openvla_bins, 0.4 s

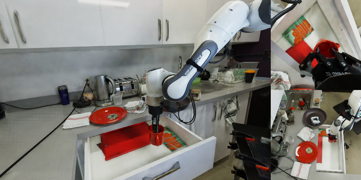R 114 229 650, 7 96 26, -25 27 -93, 51. Camera 381, -7 -97 -25

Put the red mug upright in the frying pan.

128 128 128 128 128 128 207
